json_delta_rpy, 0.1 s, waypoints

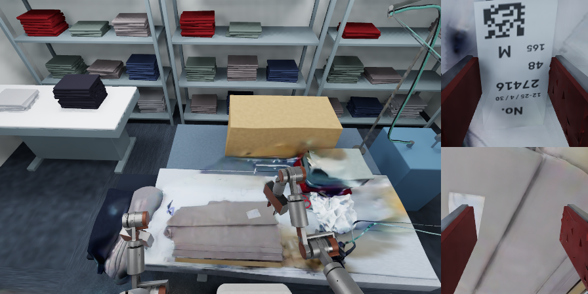R 564 -199 161, 0 1 -100, -89 -45 0, 47. L 426 501 12, -1 0 -100, -25 -97 0, 36. Camera -53 67 1291, 69 1 -72, 0 -100 -1

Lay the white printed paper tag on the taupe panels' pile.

{"right": {"position": {"x": -0.4, "y": 0.4, "z": 0.3}, "grip": 0.55}, "left": {"position": {"x": 0.0, "y": 0.0, "z": 6.0}, "rotation": {"roll": -0.4, "pitch": -0.6, "yaw": -0.1}, "grip": 0.31}}
